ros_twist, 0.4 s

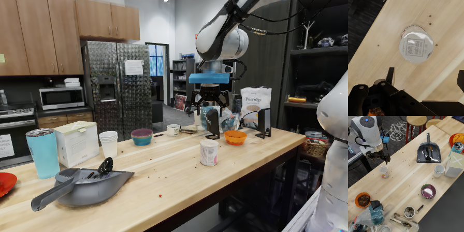R 440 -35 205, 1 -2 -100, 87 49 0, 88. Camera -27 520 385, 76 -60 -24, -63 -78 -2

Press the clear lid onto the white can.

twist: {linear: {x: 0.000, y: -0.001, z: -0.001}, angular: {x: 0.00, y: 0.00, z: 0.00}}
gripper: {position: 0.089}
